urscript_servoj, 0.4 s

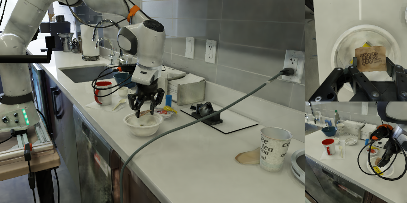R joints -7 32 -48 -109 39 115 19, 402 -406 78, 4 26 -97, 100 -3 3, 57. Camera -41 -1238 451, 47 82 -33, 87 -50 0
servoj([-0.1161, 0.5663, -0.8328, -1.9108, 0.6744, 2.0092, 0.3245])
rq_move(90)

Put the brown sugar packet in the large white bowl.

servoj([-0.1038, 0.5776, -0.8456, -1.9081, 0.6698, 2.0019, 0.3186])
rq_move(205)
